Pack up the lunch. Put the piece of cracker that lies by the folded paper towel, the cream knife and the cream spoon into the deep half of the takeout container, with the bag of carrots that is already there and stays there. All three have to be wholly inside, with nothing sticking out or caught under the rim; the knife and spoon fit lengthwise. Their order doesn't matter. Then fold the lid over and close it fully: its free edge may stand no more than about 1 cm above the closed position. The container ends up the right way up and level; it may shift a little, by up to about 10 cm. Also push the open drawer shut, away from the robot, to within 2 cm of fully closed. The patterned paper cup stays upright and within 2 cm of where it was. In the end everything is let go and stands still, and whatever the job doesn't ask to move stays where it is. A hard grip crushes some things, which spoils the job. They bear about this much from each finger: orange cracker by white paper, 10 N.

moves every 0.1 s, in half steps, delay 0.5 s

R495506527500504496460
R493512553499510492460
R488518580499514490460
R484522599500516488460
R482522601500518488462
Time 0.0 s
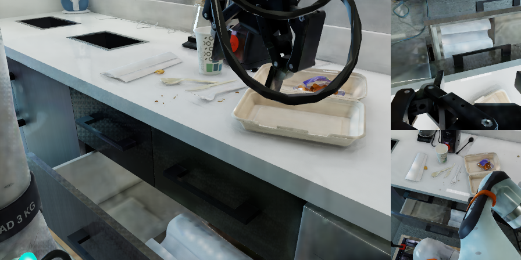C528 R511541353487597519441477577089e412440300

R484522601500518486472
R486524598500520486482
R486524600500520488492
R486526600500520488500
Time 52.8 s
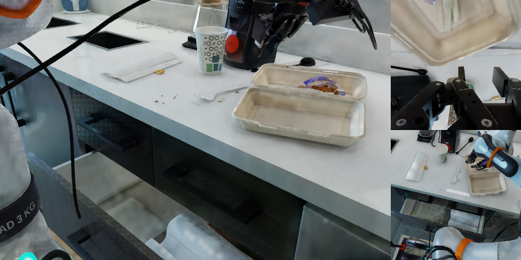C528 R535556446470587538420499440041e509473313

R428474521486504488500
R446478519491504489500
R445476527489504489500
R441472532489504489500
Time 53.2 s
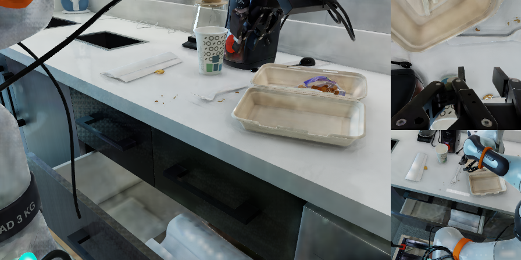C528 R524554448473590534420498440041e505467315

R432468539488502487500
R449472531491502489500
R448472535488502487500
R446470539488504487500
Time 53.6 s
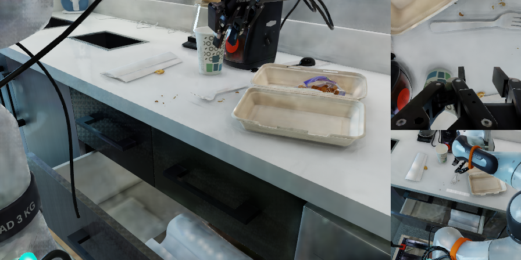C528 R513552450476593528420498440041e501460319

R437468546486504488500
R454470538489502489500
R457466544487502490500
R460464549486504488500
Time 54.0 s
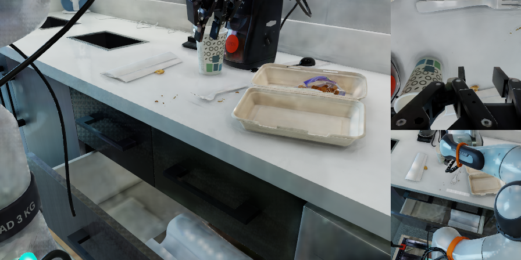C528 R503550455480595524420498440041e496455326

R453462558484504488500
R466468549487504490500
R464472553486502488500
R463476557484502488500
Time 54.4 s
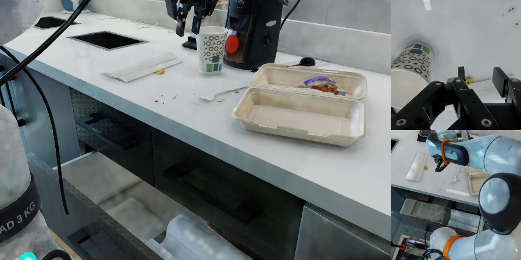C528 R492548460485597519420499440041e491451334

R454480566482504486500
R467480555485504490500
R471502554485504490500
R479524555485504490500
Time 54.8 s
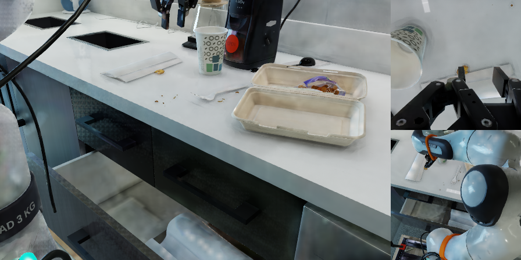C528 R484545467489599513420500440041e486448343

R488534548487504490500
R495558543491502493500
R503576538494502497500
R510574529494502501500
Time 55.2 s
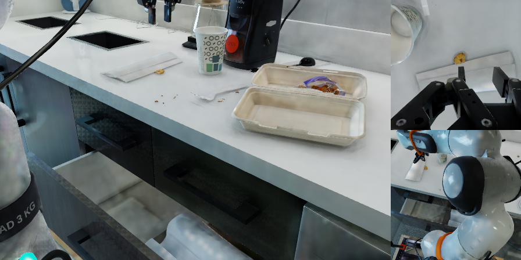C528 R476544474495600507421500439041e481448354

R514578529
R515574526
R513570527
R511562523
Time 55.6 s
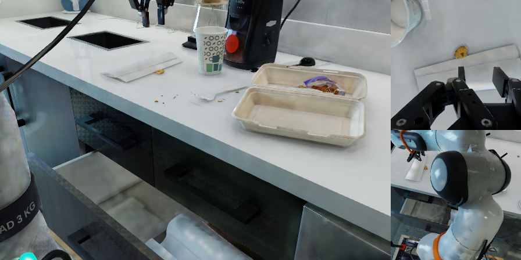C528 R472548479500600502420501439041e479451362

R507546521
R505540522
R505536522
R504536520
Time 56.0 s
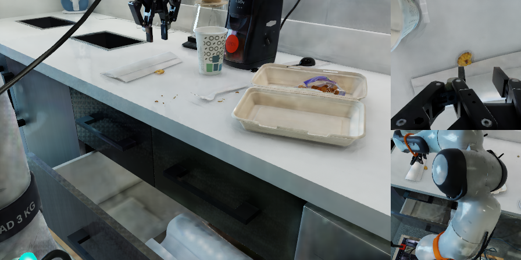C528 R474558480499600500420499440041e481455366

R504536520
R504536520
R504536520
R504536518
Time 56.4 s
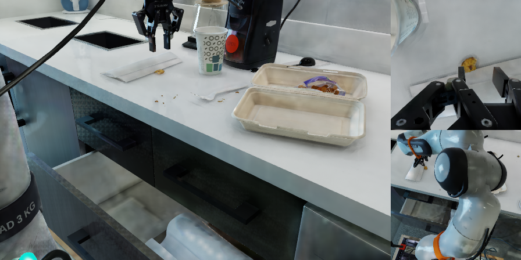C528 R475564481499600500420499440041e483457368

R502530518
R500526518
R500522518
R500520518
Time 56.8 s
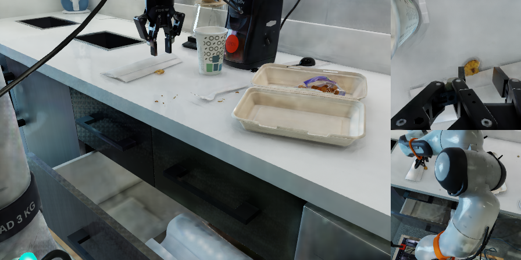C528 R476566481499600500420499440041e483458369

R500518518
R500518518
R498518514
R497514510
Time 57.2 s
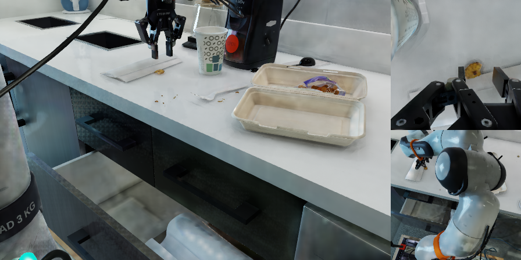C528 R476568481499600500420499440041e484459369

R500506504
hold
R503494496
R501494494
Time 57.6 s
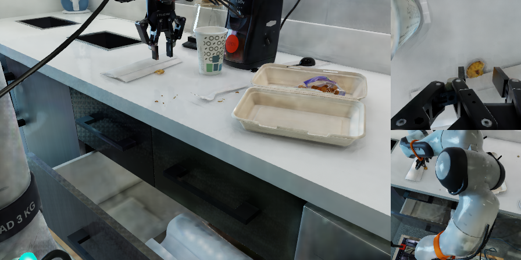C528 R476569482499600500420500440041e484460370

R501494494
R499494494
R499494494
R500494496
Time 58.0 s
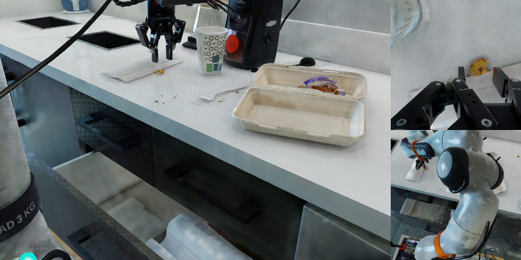C528 R476571484498600501420499440041e486463372

R500494496
R500496496
R500496496
R500498496
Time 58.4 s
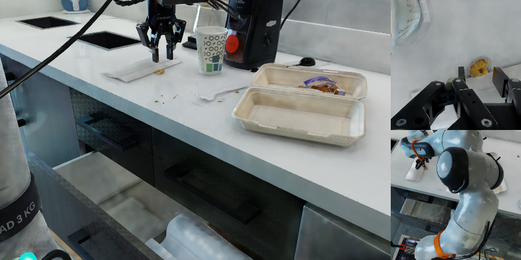C528 R476571484499600500420499441041e486463372

R498500496
R498502496
R498502496
R498502496
R498502496
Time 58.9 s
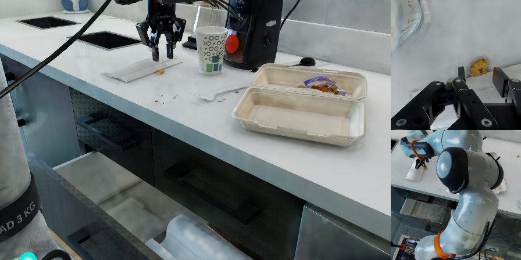C528 R477570484499600500420499440041e485462372

hold
hold
hold
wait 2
R496514500
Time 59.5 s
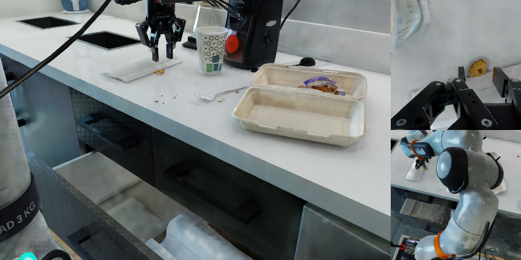C528 R476571483499600500420499440041e485462372

R492526501502498500500
R490530501
R493534505
R495532509502498500500
R496532513
R496528517
R496530519
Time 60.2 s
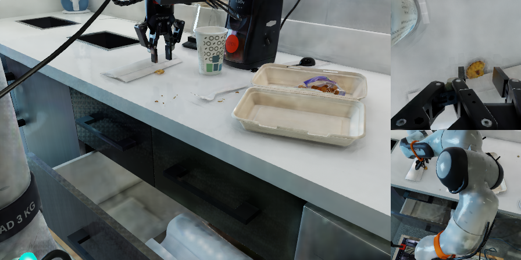C528 R475572482499600499420499440041e485462372

R498532518
R498534518
R500530518
R500526518
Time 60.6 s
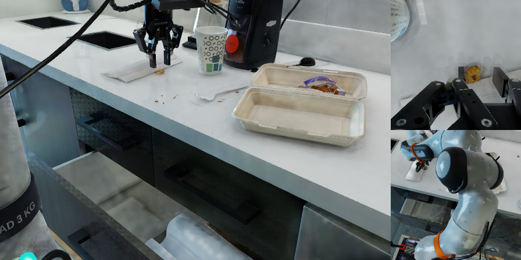C528 R475575481499600498421498439041e485462372

R500522518
R500518518
R498516518
R498516516
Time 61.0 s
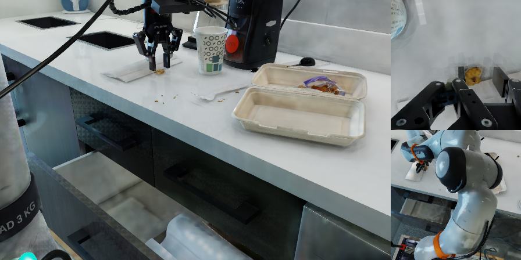C528 R474576481499600498421498439041e485463373

R498512512
R501506510
R503500508
R503498506
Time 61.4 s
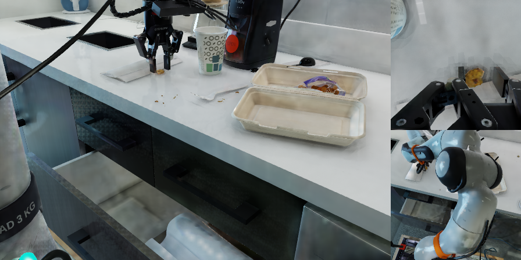C528 R475578481499600498421498439041e485464373

R502498504
hold
hold
hold
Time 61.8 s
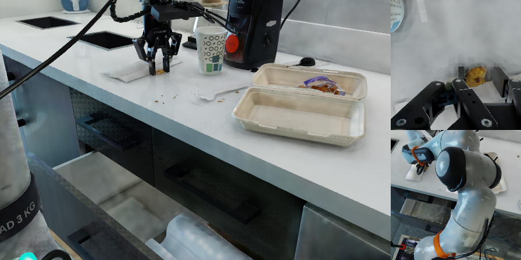C528 R474580483499600500421499439041e486465374

hold
hold
R501498496
R501498496
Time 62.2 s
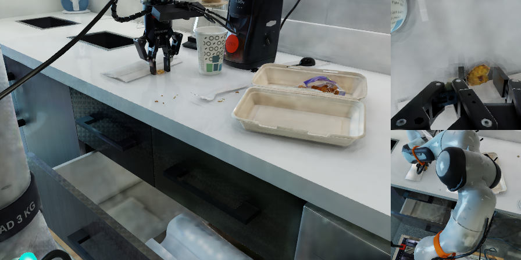C528 R474580484499600500421499439041e486466374

R501498496
R501498496
R501498496
R501498496
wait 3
R500498500
R498500502
R498502502
R498504502
R498504502
R498506502
R498506502
R498506502
R498506502500498500487
R498506502500498500487
R498506502500498500490
R496508499
R496508499
R496508499
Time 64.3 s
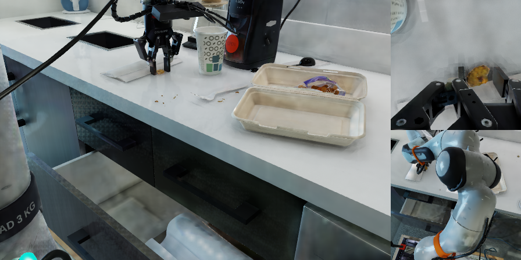C528 R474580484499600500421499439038e486466375

R496508499
R496508499
R496508499
R496508499
R496508499
R496508499
R496508499
R496508499
R496508499
R496508499
R496508499
R496508499
R498502498
R500496496
R505494491
R508494487
R512490482
R515488478
R517478474
R515468474
R509454475
R501444476
R495454478
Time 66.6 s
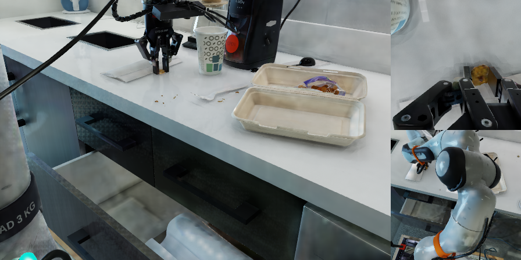C528 R475579484500600500421500439028e486465374

R493466479
R491480479
R490488481
R492492481
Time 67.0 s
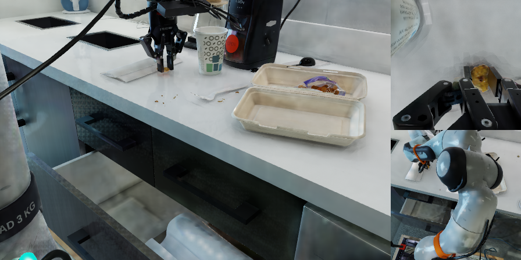C528 R478576483501600500421501439028e485464373

R492490483
R494490487
R497492490
R498494496
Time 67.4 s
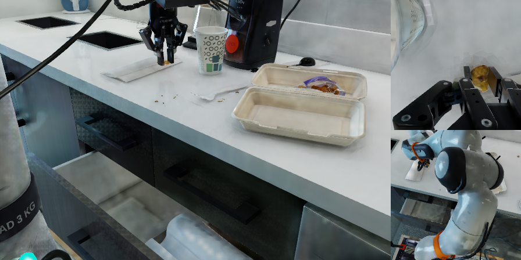C528 R478573482502600500421501439028e484461371

hold
hold
R499502504
R500502504
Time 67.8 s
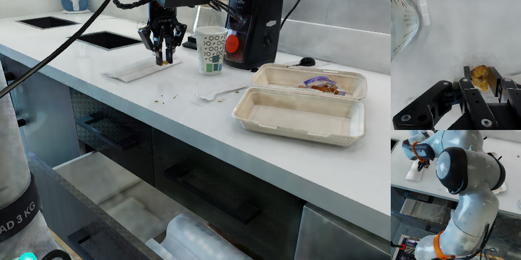C528 R478572480500600499421499439028e485461370

R500502504
R500502504
R500502504
R500502504
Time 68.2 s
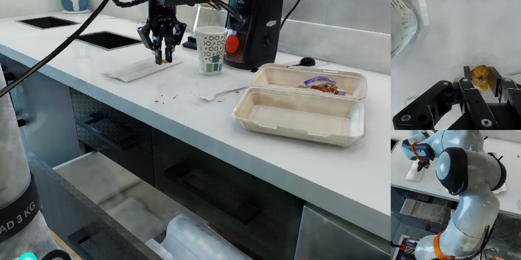C528 R477571480500600499421499438028e484460369

R500502504
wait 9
R500476500
R500448500
R518424480
R539406457
R558422430498496496500
R567448409495496495500
R566472397495494495500
R542488418495496495500
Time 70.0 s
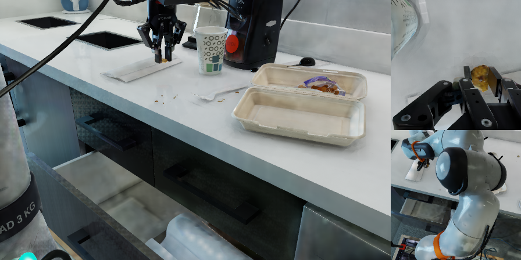C528 R477570481498600501421499439028e484459368

R541490424498496496500
R541488426498494496500
R553486421498494496500
R540486436500496496500
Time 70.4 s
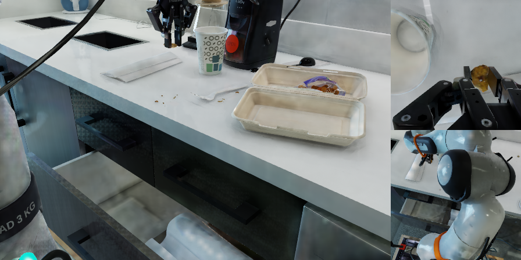C528 R485559475498600502422499438028e483453361

R547486440500496496500
R551486439500496496500
R562484436500494496500
R548486448500496496500
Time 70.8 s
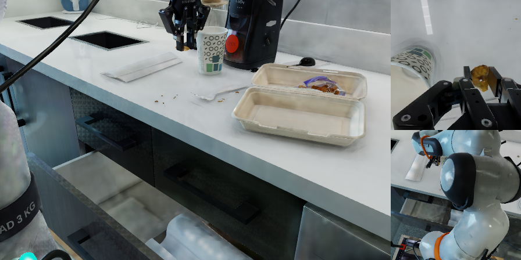C528 R493559465498600501423499437028e482448354

R552486451500496496500
R557488455498496496500
R569486453498494496500
R552488463
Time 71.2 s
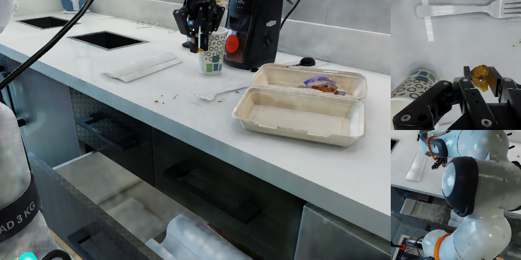C528 R502558457498600501424499435028e480446348

R560486464
R569486469
R583482469498496498500
R563484476
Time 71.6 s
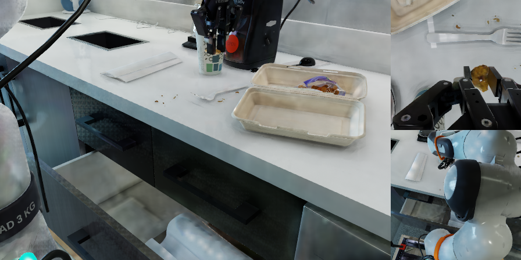C528 R511557450499600501425499434028e480444344

R565484476
R570486477496494500500
R582486476496494502500
R564488482496496502500
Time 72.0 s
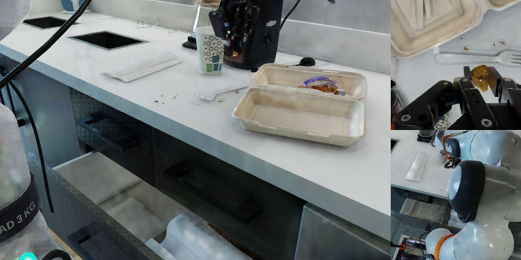C528 R521556446499600501425500433028e481444342

R566504482499496504500
R568520481498494502500
R562522484496494502500
R545542490496496502500
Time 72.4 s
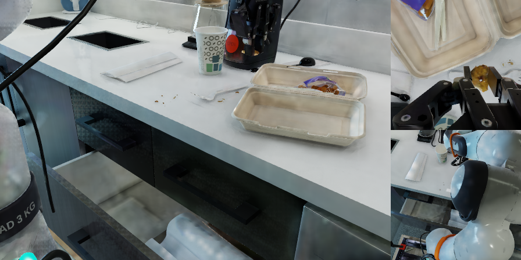C528 R532555442501600501426502432028e482445341

R524554501
R511558507
R505554511
R507546511
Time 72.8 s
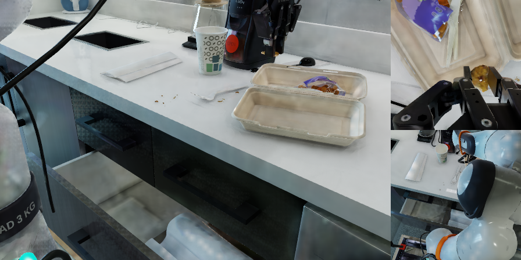C528 R542555438501600502427502432028e485447340

R509536509
R509524509
R509520509
R509518507
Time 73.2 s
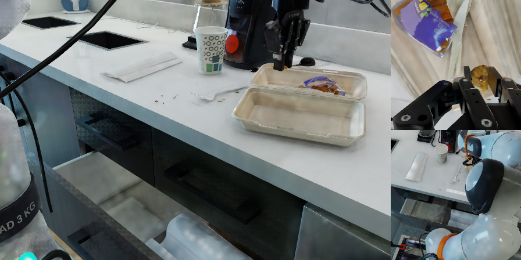C528 R545563436498600501428499431028e490451340

R509520507
R509522507
R507524507
R507520507
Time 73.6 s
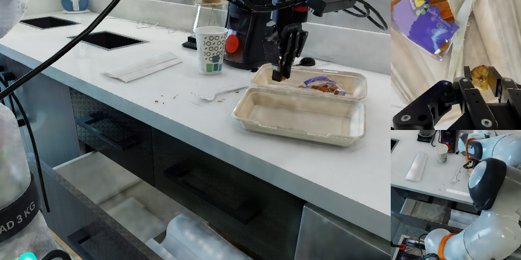C528 R545568437498600501429499430028e493453341

R505514507
R507508507
R507504507
R507502507
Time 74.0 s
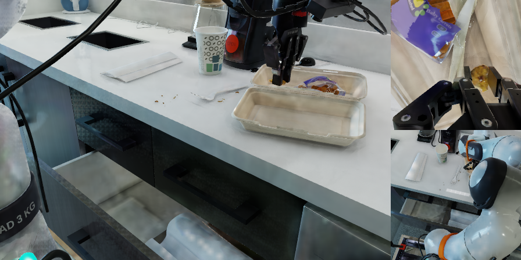C528 R545570437498600501429499430028e494454341

R507502507
R505502505
R505502505
R504502503
